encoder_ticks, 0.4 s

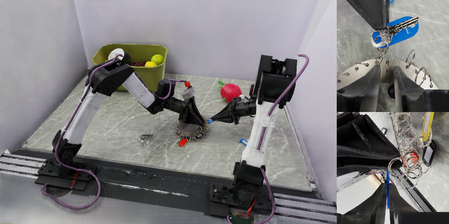R joints -11 109 61 -41 -63 12, 302 -204 90, 16 87 -46, -27 -41 -87, 4. L joints -42 133 73 45 59 12, 297 -150 68, -20 -97 -12, -98 20 2, 16. Camera -452 -143 705, 77 14 -62, 17 -98 0
1928,3284,2737,1578,1331,2183,4,1573,3556,2875,2559,2723,2179,16

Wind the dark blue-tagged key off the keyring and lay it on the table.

1926,3285,2737,1577,1325,2182,0,1573,3556,2875,2547,2717,2177,16
